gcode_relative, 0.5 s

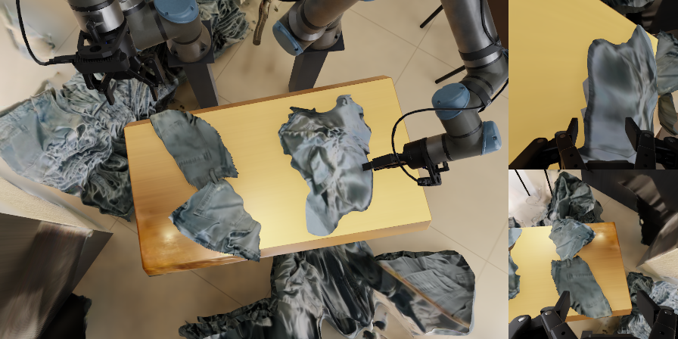R 371 -298 979, 48 -2 -88, -1 -100 2, 88. L 522 292 670, 5 -70 -71, 5 -71 71, 68. Camera 666 -75 1666, -17 2 -98, 11 99 0

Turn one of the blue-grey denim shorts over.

T2 G91 G1 X-0.1 Y-0.1 Z-5.3 A0.0 B0.0 C0.0 S68.1
